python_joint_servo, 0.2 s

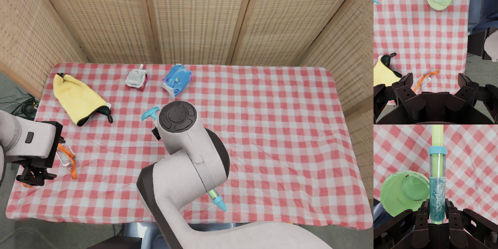R joints 24 -7 8 -143 -1 135 -54, 389 -18 193, 0 -4 -100, 66 -75 3, 26. L joints 19 -39 -6 -151 -4 113 58, 334 319 313, 0 0 -100, -100 -3 0, 85. Camera 243 -29 861, 36 2 -93, 7 -100 1
right.servo_j([0.414, -0.121, 0.142, -2.490, -0.024, 2.349, -0.937])
right.gripper.move(0.026)
left.servo_j([0.326, -0.673, -0.104, -2.644, -0.066, 1.969, 1.014])
left.gripper.move(0.085)

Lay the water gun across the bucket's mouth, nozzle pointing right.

right.servo_j([0.462, -0.159, 0.145, -2.538, 0.034, 2.382, -1.155])
right.gripper.move(0.000)
